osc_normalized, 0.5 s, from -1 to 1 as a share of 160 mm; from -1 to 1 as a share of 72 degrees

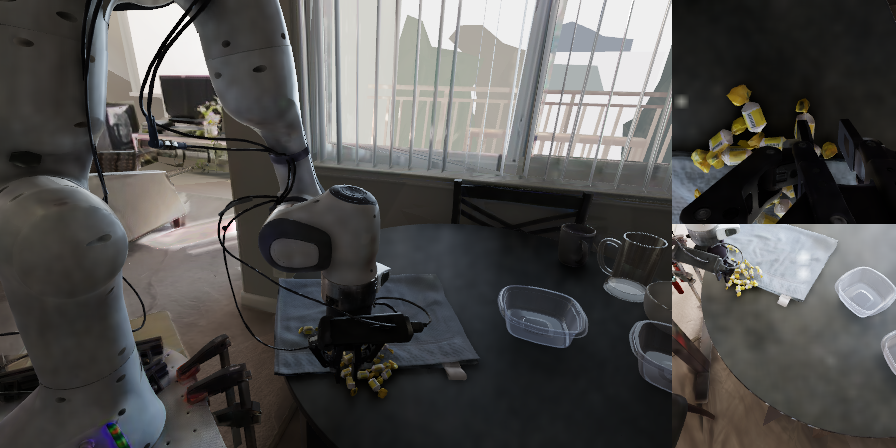R 360 -87 38, 0 1 -100, -91 42 0, 27. Camera 55 -508 557, 51 76 -40, 83 -55 0

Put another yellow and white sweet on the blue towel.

[0.000, 0.001, -0.065, 0.000, 0.000, 0.000, 0.40]
